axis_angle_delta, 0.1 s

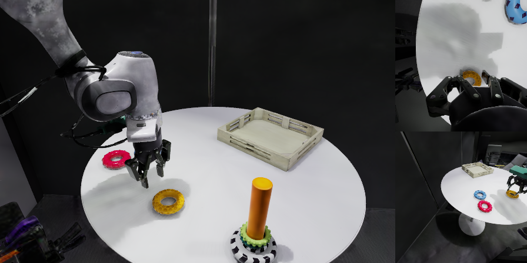R 491 17 62, 2 0 -100, 99 11 2, 55. Camera 187 -481 528, 61 63 -48, 72 -69 -1

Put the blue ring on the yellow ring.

position: 1.4 4.6 1.0; rotation: -0.08 0.26 0.96 4.2; gripper: 5.4
